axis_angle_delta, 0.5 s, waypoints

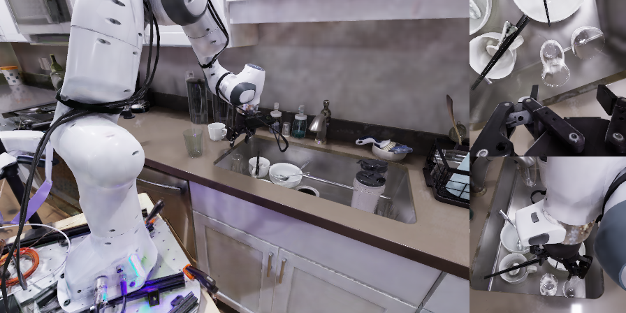R 545 253 50, -4 24 -97, -100 1 4, 78. Camera -12 -485 486, 51 71 -47, 81 -59 -1

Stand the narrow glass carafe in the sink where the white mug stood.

position: 0.5 2.4 -8.9; rotation: 0.39 -0.86 0.32 1.2; gripper: 7.8
